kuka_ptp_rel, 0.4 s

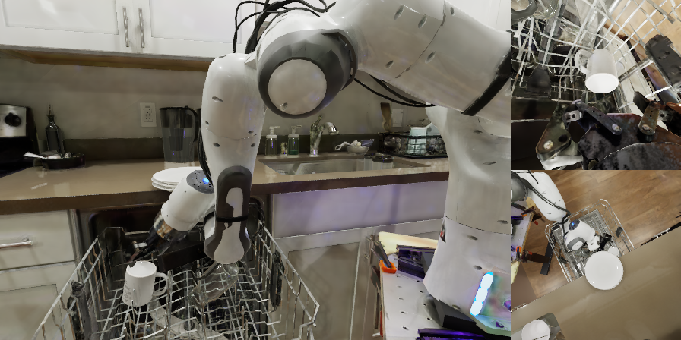R joints 32 67 -33 -105 -17 207 66, 725 42 -170, 66 -9 -75, 28 95 14, 83. Camera 184 526 224, 39 -90 -21, -92 -40 0

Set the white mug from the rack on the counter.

PTP_REL {A1 1.08, A2 1.97, A3 -1.11, A4 1.38, A5 3.50, A6 -0.30, A7 1.02}
GRIP(83.4)
